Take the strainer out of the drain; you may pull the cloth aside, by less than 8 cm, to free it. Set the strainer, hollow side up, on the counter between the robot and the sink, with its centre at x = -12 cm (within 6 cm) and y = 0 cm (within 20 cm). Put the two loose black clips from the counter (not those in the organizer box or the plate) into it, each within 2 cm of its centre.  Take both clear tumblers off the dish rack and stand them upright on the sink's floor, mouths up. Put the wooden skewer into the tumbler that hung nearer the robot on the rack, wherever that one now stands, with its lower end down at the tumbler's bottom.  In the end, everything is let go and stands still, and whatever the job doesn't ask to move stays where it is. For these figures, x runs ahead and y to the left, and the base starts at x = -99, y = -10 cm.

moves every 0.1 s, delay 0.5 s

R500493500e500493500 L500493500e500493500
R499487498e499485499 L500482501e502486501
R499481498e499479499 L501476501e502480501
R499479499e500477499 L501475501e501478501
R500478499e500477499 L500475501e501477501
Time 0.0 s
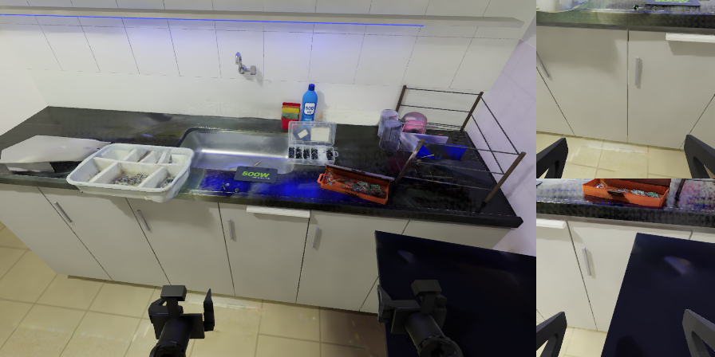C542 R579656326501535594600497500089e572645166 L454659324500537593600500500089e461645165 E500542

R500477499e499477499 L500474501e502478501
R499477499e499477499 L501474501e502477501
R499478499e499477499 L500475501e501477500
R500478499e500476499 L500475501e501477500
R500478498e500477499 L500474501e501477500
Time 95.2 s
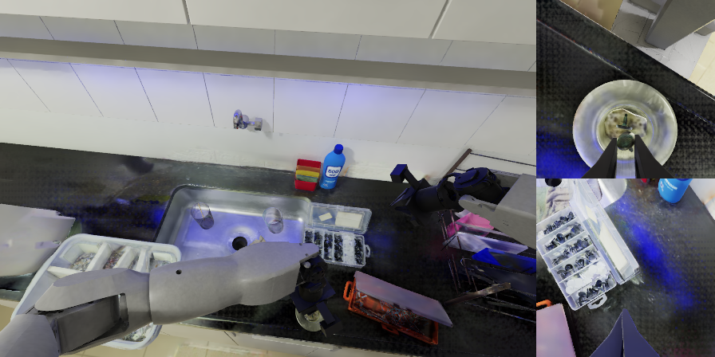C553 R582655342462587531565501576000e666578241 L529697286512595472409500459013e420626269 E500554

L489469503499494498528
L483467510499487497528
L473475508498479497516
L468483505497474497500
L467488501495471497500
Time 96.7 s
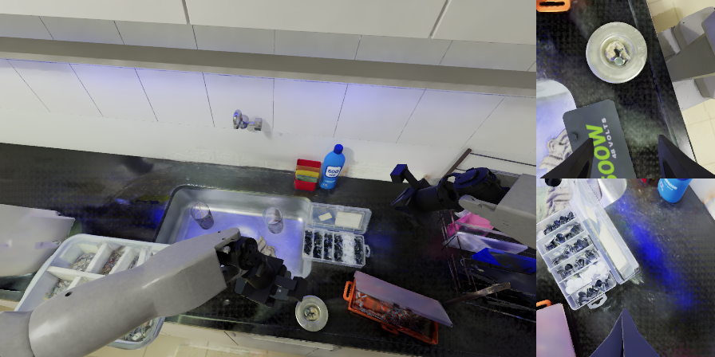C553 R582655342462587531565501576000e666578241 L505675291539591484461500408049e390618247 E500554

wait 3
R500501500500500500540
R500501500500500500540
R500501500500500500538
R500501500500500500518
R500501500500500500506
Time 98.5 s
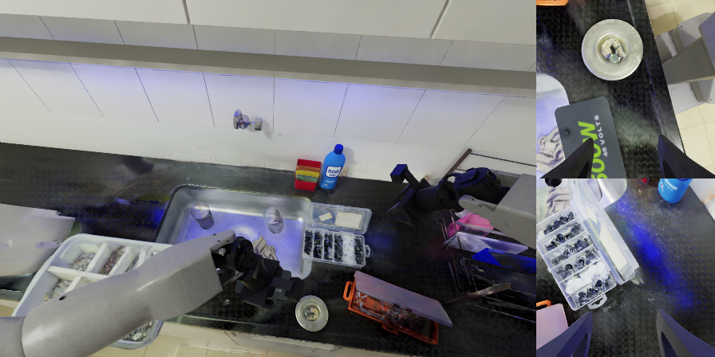C553 R582655342462587531565501576049e666578241 L504675290540590483463499407049e389618246 E500554

hold
hold
hold
hold
hold
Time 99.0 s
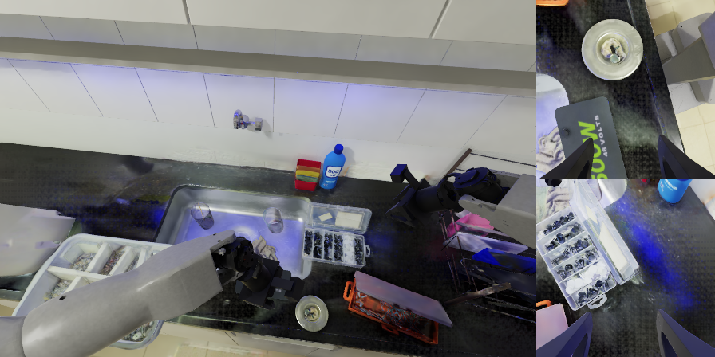C553 R582655342462587531565501576049e666578241 L504675290540590483464499407049e389618246 E500554

hold
hold
hold
hold
hold
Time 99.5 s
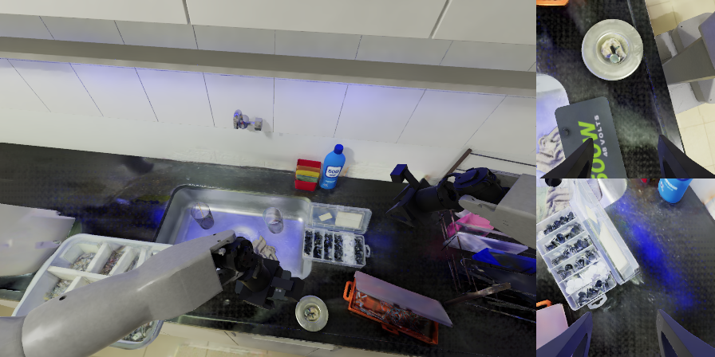C553 R582655342462587531565501576049e666578241 L504675290540590483464499407049e389618246 E500554

done
